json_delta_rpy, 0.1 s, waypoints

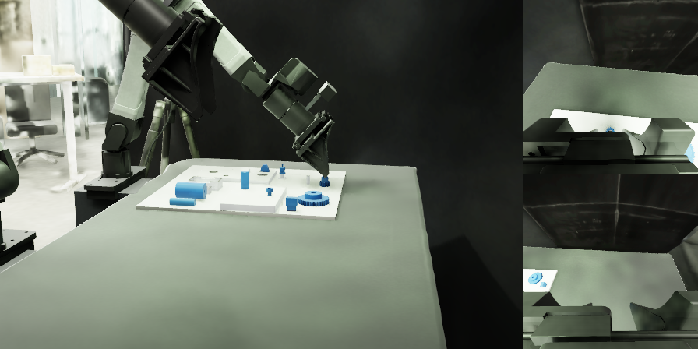R 337 -243 236, 75 2 -66, 3 -100 1, 73. L 459 291 44, 74 7 -66, 9 -100 0, 50. Camera 558 -1025 333, -17 96 -22, 98 18 0

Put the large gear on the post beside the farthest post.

{"right": {"position": {"x": -0.2, "y": 0.0, "z": -0.6}, "rotation": {"roll": 0.0, "pitch": 0.1, "yaw": 0.0}}, "left": {"position": {"x": -5.0, "y": -30.8, "z": 26.7}, "rotation": {"roll": 0.3, "pitch": -1.6, "yaw": -0.1}, "grip": 0.66}}
